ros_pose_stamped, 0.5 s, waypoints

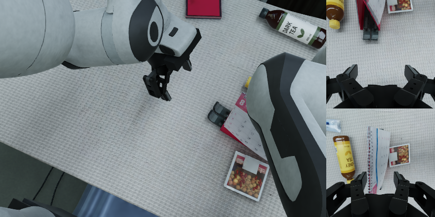R 431 -174 243, -1 1 -100, -99 14 1, 50. L 454 76 146, -7 -38 -92, -99 14 1, 85. Camera 128 -34 885, 32 14 -94, 41 -91 0
right_pose: {position: {x: 0.4315, y: -0.1742, z: 0.2430}, orientation: {x: 0.655, y: -0.755, z: -0.005, w: 0.000}}
right_gripper: {position: 0.0500}
left_pose: {position: {x: 0.4540, y: 0.0764, z: 0.1461}, orientation: {x: 0.642, y: -0.741, z: 0.124, w: 0.154}}
left_gripper: {position: 0.0849}

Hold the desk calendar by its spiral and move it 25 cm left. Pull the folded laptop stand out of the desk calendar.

right_pose: {position: {x: 0.4554, y: -0.1592, z: 0.2287}, orientation: {x: 0.644, y: -0.765, z: 0.002, w: 0.000}}
left_pose: {position: {x: 0.4738, y: 0.0252, z: 0.1013}, orientation: {x: 0.628, y: -0.743, z: 0.148, w: 0.179}}
